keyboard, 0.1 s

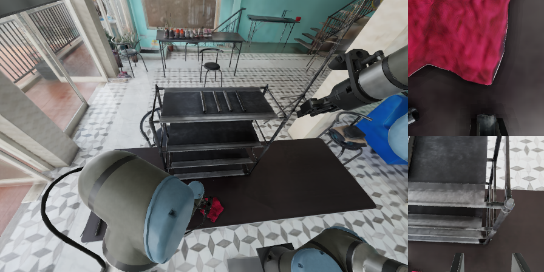R 362 294 371, -7 88 48, 99 0 15, 45. L -3 931 235, 0 100 0, -31 0 -95, 16. Camera 952, 5 76 65, 100 -6 0

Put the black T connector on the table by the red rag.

L> z28
